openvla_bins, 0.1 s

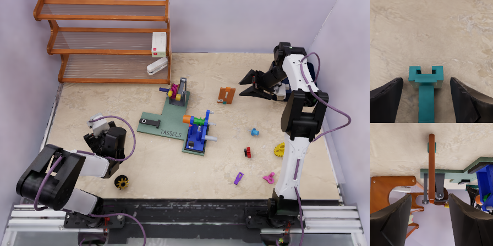R 233 -136 1058, -50 37 78, -9 87 -48, 49. L -320 56 1033, -54 -46 71, 82 -49 30, 64. Camera 966, 1 -48 -88

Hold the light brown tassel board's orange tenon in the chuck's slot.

128 128 128 128 128 128 141 128 128 128 128 128 128 181
